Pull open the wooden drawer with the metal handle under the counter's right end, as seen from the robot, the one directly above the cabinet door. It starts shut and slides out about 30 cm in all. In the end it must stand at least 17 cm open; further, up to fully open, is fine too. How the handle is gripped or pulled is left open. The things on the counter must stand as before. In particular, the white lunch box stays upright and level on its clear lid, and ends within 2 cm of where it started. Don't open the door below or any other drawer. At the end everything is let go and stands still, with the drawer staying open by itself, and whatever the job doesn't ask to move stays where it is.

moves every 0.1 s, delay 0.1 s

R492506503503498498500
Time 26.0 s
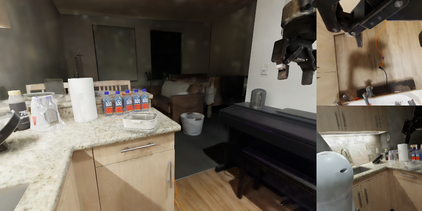C514 R595514354486596475404480478088e608440252

R484512505505495497500
R474520509509492494500
R468526510512490492500
R468526509513490491500
R468527508513490491500
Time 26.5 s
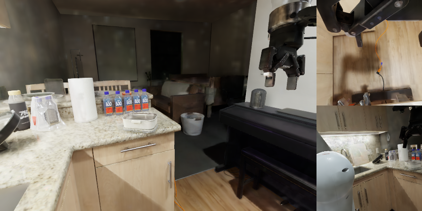C514 R588519357490598480406484471088e608440252

R469527509514490491500
R471525509514491491500
R471525509514491491500
R470526510514491491500
R471524510514491491500
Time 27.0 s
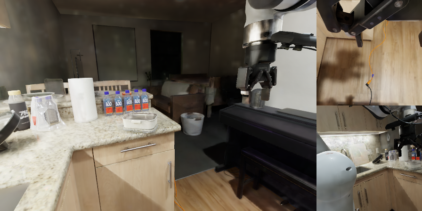C514 R573530361503600496411501455088e607440251

R470525511514491491500
R468527512514490491500
R469527513513491491500
R468528514512491491500
R467529515513491491500
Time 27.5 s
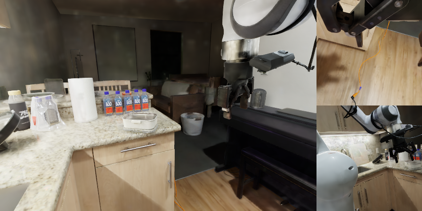C514 R561540364512598514419518444088e604440253

R468527515512491492500
R466528515512490492500
R465529516513490492500
R466528516512491492500
R466529516512491493500
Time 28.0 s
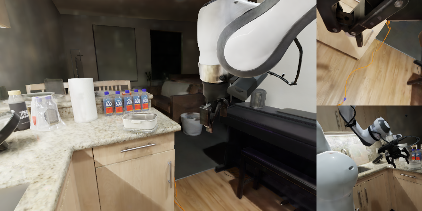C514 R548549369519593532430536438088e597438260

R465529517512491493500
R466527518512491493500
R463528520512491493500
R460528521512490494500
R459528521511491495500
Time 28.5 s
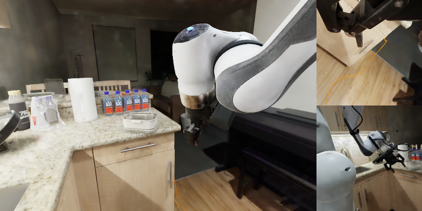C514 R537559372524584549444553436088e588438271

R458529521511491495500
R458530522512491494500
R460528521511492494500
R458529521512491494500
R456529520512491493500
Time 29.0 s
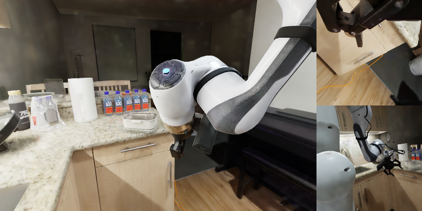C514 R524569377522573564458567438088e580441287

R457528519512491494500
R455529518512491494500
R455530519513490494500
R457529519513491494500
R457530518513491494500
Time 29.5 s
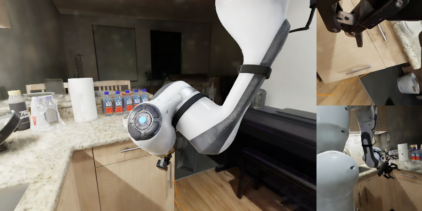C514 R510578382519560577474579445088e569449302

R456531519513490494500
R459530519512491494500
R459531520512491494500
R458531520513490493500
R459529519513490494500
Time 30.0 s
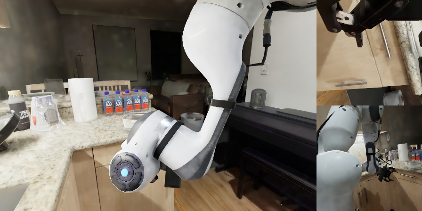C514 R496588386513547588489588455088e557461312

R460529518513491494500
R462527517512491495500
R466524516511492495500
R470520515510493496500
R477514513507496497500
